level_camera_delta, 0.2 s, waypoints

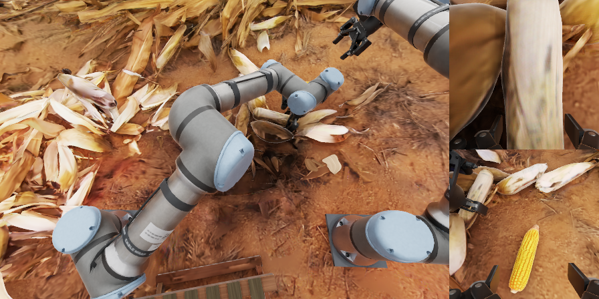R 436 635 734, -52 85 -6, -11 0 99, 87. L 242 837 523, -28 96 6, 22 0 97, 80. Camera 1047, -3 90 43, 100 3 0

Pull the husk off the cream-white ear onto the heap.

R500500500500500500501 L502489495498500493501
